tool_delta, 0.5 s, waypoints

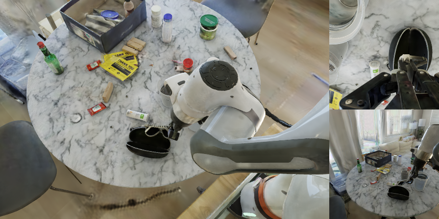R 25 671 279, -21 97 11, -29 4 -96, 10. Camera 844, 0 89 45, 100 0 0

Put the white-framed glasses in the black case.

R477528553499494502490
